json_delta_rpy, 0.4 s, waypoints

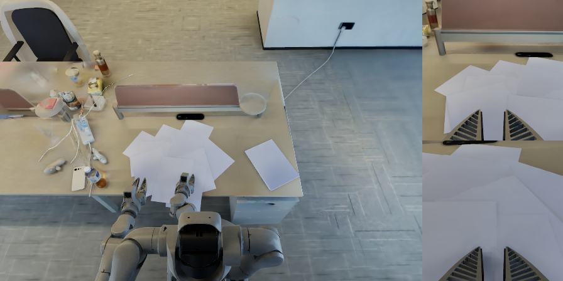R 453 107 26, 76 -9 -65, -12 -99 -1, 26. L 353 344 191, 88 2 -47, 2 -100 0, 26. Camera -143 -42 1385, 53 1 -85, 1 -100 -1

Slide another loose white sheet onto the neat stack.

{"right": {"position": {"x": 0.2, "y": -1.5, "z": -1.2}, "rotation": {"roll": -0.4, "pitch": -0.3, "yaw": 0.0}, "grip": 0.00}, "left": {"position": {"x": -0.1, "y": -0.1, "z": 0.0}, "grip": 0.23}}
